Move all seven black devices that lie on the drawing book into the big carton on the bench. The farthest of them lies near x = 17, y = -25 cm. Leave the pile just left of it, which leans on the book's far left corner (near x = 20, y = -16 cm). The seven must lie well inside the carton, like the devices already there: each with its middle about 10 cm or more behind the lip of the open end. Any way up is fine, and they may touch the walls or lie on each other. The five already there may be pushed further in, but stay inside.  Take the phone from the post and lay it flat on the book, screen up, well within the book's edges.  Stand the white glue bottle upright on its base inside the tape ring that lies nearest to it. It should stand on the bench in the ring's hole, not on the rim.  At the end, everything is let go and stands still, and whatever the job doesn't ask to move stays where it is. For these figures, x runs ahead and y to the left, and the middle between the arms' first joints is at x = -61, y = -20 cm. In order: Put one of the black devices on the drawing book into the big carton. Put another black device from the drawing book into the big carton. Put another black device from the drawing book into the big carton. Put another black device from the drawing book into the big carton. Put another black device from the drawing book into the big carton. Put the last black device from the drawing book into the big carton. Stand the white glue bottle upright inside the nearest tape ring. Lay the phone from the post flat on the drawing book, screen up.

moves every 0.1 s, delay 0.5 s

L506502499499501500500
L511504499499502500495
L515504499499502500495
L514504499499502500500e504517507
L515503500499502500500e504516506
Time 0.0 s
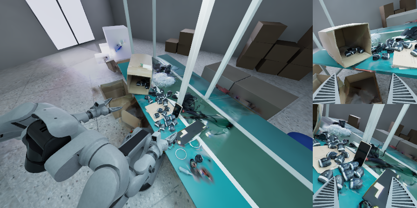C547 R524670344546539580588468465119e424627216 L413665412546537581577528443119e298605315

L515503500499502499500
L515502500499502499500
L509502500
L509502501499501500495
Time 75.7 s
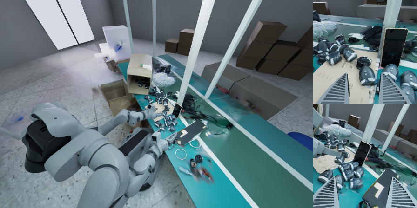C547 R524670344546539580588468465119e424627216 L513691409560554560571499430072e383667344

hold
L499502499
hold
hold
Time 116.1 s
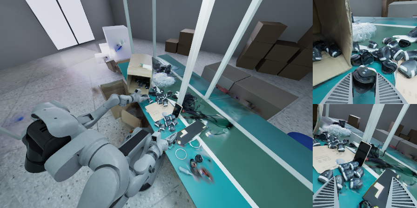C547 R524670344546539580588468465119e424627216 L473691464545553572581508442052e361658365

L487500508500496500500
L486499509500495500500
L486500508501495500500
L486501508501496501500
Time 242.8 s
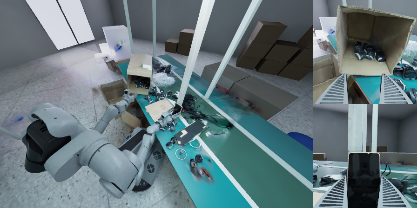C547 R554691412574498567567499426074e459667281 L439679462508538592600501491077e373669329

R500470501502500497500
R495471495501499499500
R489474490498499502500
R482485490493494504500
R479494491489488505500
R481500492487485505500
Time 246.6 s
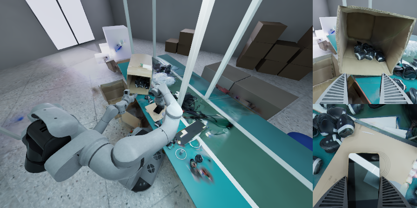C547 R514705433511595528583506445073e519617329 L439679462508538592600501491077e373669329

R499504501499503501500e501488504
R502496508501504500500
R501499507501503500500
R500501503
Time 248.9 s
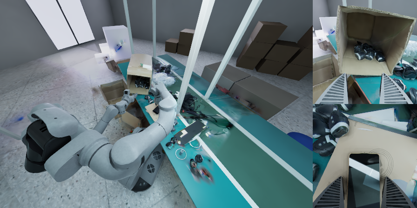C547 R513708435512596525577507437093e516611334 L439679462508538592600501491077e373669329

R499472497
R497464494503497499500
R496464490506495498500e536471478
R496466484507493497500e539469472
R495464484508493497500
R496471487507494498500
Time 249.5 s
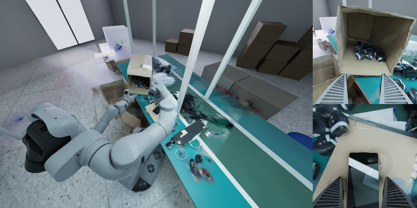C547 R513706434512596524577507437095e518610332 L439679462508538592600501491077e373669329

R499479487506495498500
R501488493503497498500e510482489
R501495498e503485498
R500492505
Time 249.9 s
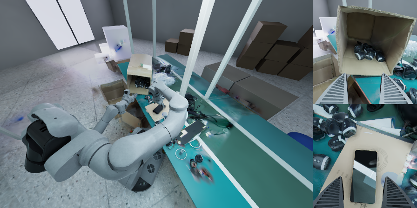C547 R509693429512594532582509444095e529601325 L439679462508538592600501491077e373669329

R499496502
R499498501
hold
hold
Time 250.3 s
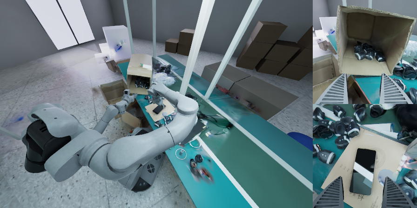C547 R509687424512592538585510449095e536595317 L439679462508538592600501491077e373669329

hold
hold
hold
hold
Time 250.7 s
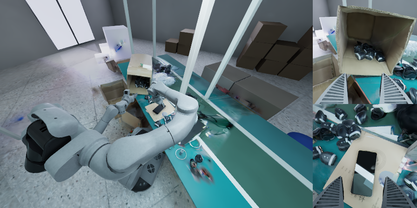C547 R509686425512591539586510449095e536594318 L439679462508538592600501491077e373669329

hold
hold
hold
hold
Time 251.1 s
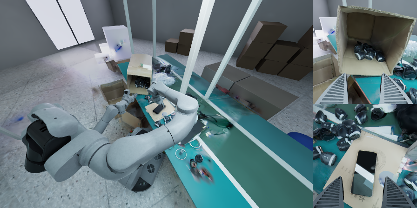C547 R509686425512591539586510449095e536594318 L439679462508538592600501491077e373669329

hold
hold
hold
hold
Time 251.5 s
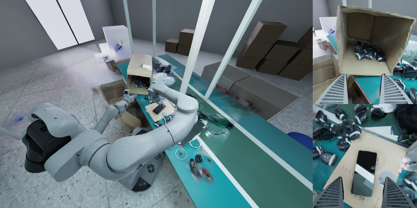C547 R509686425512591539586510449095e536594318 L439679462508538592600501491077e373669329

done
